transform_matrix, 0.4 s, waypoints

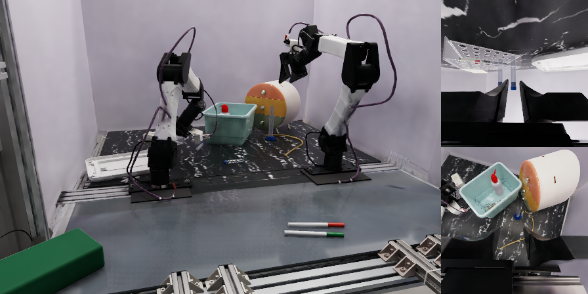R 323 -246 300, 82 31 -49, 35 -94 -1, 58. L 375 268 72, 18 54 -82, -94 34 2, 27. Camera -997 335 456, 93 -21 -31, -22 -98 0
right matrix: 0.461 0.349 0.816 0.323 0.162 -0.937 0.310 -0.246 0.872 -0.011 -0.489 0.300; gripper: 0.058
left matrix: -0.291 -0.940 0.177 0.375 -0.767 0.340 0.545 0.268 -0.572 0.023 -0.820 0.072; gripper: 0.027

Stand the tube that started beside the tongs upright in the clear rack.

right matrix: 0.462 0.348 0.816 0.323 0.161 -0.937 0.309 -0.246 0.872 -0.012 -0.489 0.300
left matrix: -0.113 -0.965 0.236 0.371 -0.870 0.211 0.446 0.249 -0.480 -0.155 -0.864 0.139
